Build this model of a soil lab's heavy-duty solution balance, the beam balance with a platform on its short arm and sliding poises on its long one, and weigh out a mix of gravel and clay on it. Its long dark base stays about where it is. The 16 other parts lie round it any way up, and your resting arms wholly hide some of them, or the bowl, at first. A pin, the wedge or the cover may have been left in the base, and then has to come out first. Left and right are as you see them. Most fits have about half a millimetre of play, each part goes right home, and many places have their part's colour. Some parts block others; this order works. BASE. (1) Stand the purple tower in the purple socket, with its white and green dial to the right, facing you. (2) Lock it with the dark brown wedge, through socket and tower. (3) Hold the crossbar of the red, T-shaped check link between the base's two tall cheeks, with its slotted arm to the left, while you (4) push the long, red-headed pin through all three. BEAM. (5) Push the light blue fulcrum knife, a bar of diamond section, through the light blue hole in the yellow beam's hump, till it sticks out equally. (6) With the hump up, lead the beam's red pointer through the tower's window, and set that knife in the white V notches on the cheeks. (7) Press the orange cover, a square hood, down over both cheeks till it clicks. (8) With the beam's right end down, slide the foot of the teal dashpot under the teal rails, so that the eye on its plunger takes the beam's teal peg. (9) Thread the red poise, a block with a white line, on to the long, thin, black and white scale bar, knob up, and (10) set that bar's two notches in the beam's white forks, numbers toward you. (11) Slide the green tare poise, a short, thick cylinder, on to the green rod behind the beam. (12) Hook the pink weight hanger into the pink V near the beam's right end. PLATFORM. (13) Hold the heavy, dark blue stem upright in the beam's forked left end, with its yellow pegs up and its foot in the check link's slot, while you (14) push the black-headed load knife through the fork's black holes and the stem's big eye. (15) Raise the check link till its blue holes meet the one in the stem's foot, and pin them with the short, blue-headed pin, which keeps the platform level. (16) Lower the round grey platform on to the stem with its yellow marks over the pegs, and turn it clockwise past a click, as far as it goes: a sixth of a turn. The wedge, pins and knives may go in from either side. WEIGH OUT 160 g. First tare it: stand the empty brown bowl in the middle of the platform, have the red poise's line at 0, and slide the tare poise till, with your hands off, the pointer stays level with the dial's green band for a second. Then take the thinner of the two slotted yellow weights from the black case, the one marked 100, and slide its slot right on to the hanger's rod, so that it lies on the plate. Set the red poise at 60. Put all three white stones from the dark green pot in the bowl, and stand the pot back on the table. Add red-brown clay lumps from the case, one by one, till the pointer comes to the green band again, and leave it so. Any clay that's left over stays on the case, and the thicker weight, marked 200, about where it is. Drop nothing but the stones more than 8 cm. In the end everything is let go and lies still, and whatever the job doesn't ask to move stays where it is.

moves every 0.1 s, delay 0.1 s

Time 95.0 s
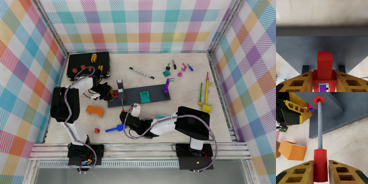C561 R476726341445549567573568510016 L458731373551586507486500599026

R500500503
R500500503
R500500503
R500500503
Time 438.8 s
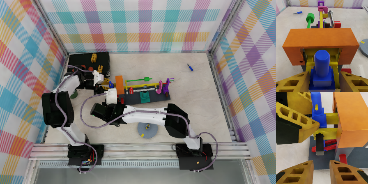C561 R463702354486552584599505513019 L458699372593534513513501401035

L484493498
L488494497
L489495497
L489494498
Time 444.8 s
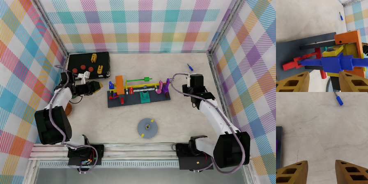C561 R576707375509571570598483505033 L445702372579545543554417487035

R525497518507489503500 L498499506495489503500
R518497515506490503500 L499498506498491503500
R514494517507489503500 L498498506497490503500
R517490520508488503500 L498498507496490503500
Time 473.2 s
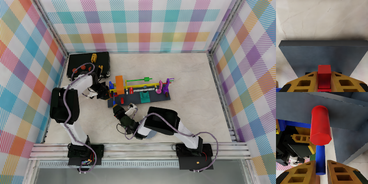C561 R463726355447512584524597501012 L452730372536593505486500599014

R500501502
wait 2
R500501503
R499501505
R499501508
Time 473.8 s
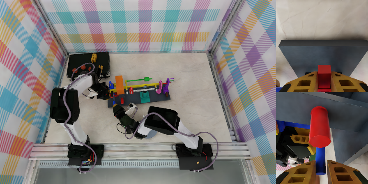C561 R462727355447512584525597501012 L452730372536593505486500599014

R499501509
R499501509500501502490
R498501509
R498501510
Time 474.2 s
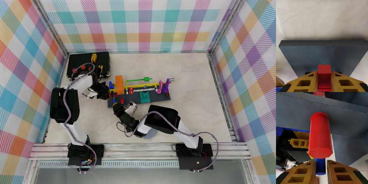C561 R462727358447513584525597501012 L452730372536593505486500599014

R498501511
R498501511
R498501511501501503490
R498501508501501503490
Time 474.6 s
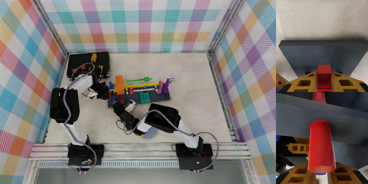C561 R462727360447514583526597500012 L452730372536593505486500599014

R498501510502501503490
R498501513502501503490
R498501513501501504490
R498501513501501504490
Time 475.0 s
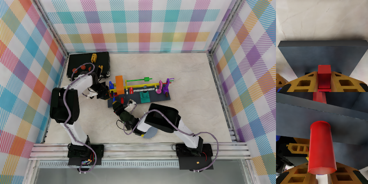C561 R462727360447514583527596501012 L452730372536593505486500599014

R498500513501501504490
R498500513501501504490
R498501512501501504490
R498500512501501504490
R498500512501501504490
R498500511501501505490
R498500511501501504490
R498500511501501504490
R499500511501501504490
R499500510500501505490
R499500509500501504490
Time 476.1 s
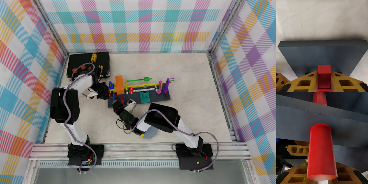C561 R462727362447514584527596501012 L452730372536593505486500599014

R499500507500501504490
R500500503500501504490
R500500501500500503490
hold
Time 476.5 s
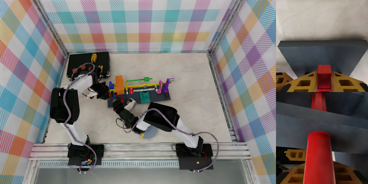C561 R461727363447513584525597501012 L452730372536593506486499599014

hold
hold
R500500501500500502514
R500500501500500502512
R504499494500500501510
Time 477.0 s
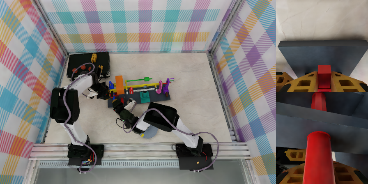C561 R461726364447511584524597502018 L452730372536593505486500599014

R508504481
R510504474
R512504472
R512501472
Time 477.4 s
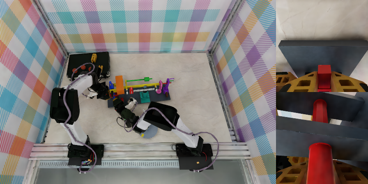C561 R463727364447511584523597502024 L452730372536593505486500599014

R512497476
R513493480
R512492481
R512492481
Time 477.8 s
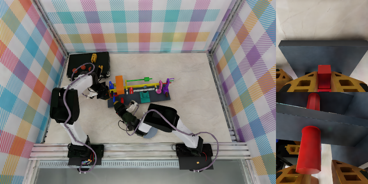C561 R464728360446511583523597502024 L452730372536593505486500599014

R512493480
R512494482
R510494485
R509494488
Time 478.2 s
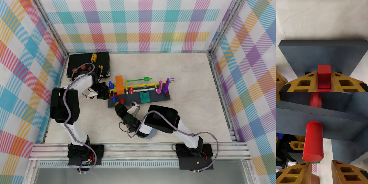C561 R465727357446511583523597502024 L452730372536593505486500599014

R509495489
R509496488
R509496488
R506496490
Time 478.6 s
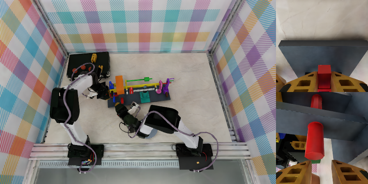C561 R466727356446511584523597502024 L452730372536593505486500599014

R503498495
R503502499
R503505500
R502505500
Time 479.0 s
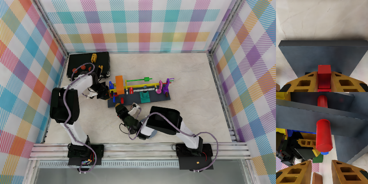C561 R467725355447510584522597502024 L452730372536593505486500599014

R500504500
R499503500
R499503500
R499503500
R499502500
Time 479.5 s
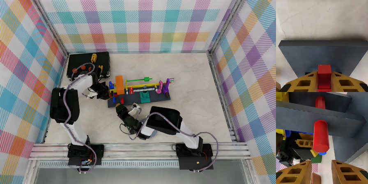C561 R467725355448511584523597502024 L452730372536593505486500599014

hold
hold
hold
hold
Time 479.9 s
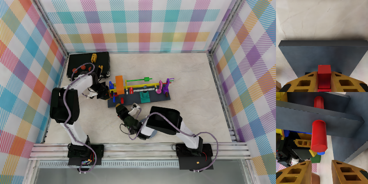C561 R468726355448512584524597501024 L452730372536593505486500599014

R501499499499499500500 L500500500500500500514
R503499498499499498500 L500500500500500500513
R505498497498499497500 L498496500500500500511
R506498496498498497500 L496491501
R507499495498498496500 L493483502
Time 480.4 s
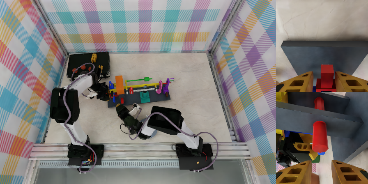C561 R468725354448513584525597501024 L452730371536593504486502599026

R507501495497497495500 L490474504
R507502494497497494500 L486463505503500500500
R507501494497497494500 L485456503503500500500
R507502493497496494500 L489466502503501499500
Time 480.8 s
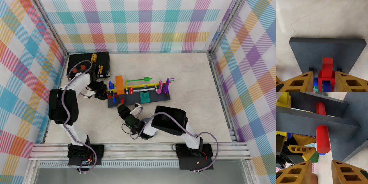C561 R471723353448517584529596499024 L449723371536593504485502599026

R508503493496496493500 L493479501
R510503492496496493500 L497491500
R511503492495495492500 L499494503
R513503491495495490500 L499493506
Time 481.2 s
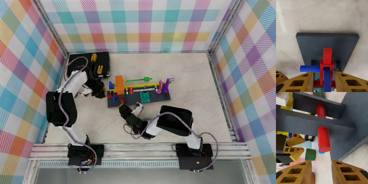C561 R474722352448521583534594497024 L447719369535593503485503599026

R514504491494495489500 L499493507503500499500
R515504490493495487500 L499494507503500499500
R517507490492494485500 L500496505
R520508488491493482523 L501498503
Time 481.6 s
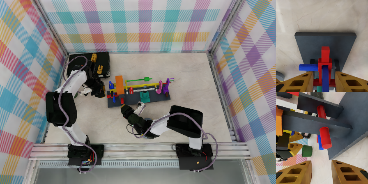C561 R477719349446529579541591495024 L447718370535593504485501599026

R522510486489492479523 L501498502
R524512486488492476511 L501498502
R526513486486491473500 L501499502
R526512487486491471500
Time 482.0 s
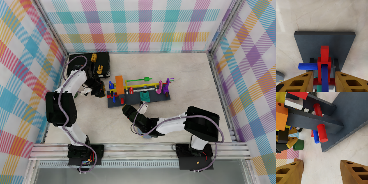C561 R483717345447544573555583490046 L447718371536593504486501599026

R524507487486490472500
R524505486486489472500
R526506485486489471500
R528506484486489471500
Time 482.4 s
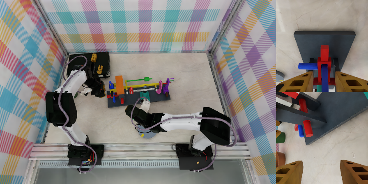C561 R489717342454563562573567486046 L447718371536593504486501599026

R529505483486489471500
R532507479486490471500
R533509475485490472500
R535514470485491473500
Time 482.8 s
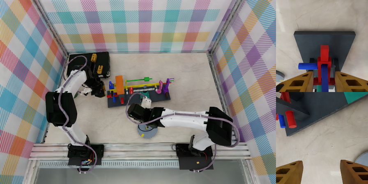C561 R496716337467580550588545486046 L447718371536593504486501599026

R535519467486491473500
R527516475489493480500
R522515475490494482500
R519514478491495484500
